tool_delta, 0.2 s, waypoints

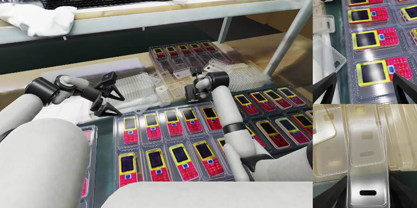R 171 504 553, -12 79 60, 98 1 18, 54. L -135 418 395, 77 64 2, 2 1 -100, 75. Base. Camera 535, 0 72 70, 100 0 0

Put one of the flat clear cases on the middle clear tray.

R500500500500500500494 L500500500500500500500 B500500500
